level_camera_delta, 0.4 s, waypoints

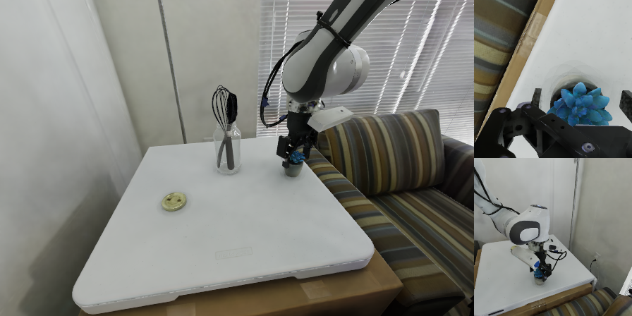R 176 324 517, 2 100 -2, -82 0 -57, 88. Camera 373, -1 50 86, 100 3 0

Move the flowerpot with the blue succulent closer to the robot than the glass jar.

R496505508502499502490
